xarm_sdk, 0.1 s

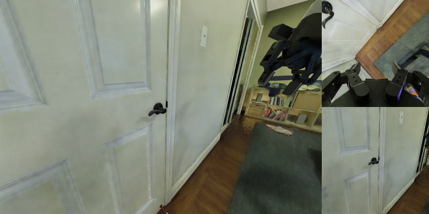R 427 21 280, 27 19 -94, -72 -61 -33, 74. Camera 476 447 317, 62 -71 -32, -75 -66 0
arm.set_servo_cartesian([426.8, 20.9, 279.7, -160.9, -1.6, -50.6])
arm.set_gripper_position(740)

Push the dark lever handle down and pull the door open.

arm.set_servo_cartesian([517.1, 44.9, 239.7, -143.1, -0.2, -58.5])
arm.set_gripper_position(636)
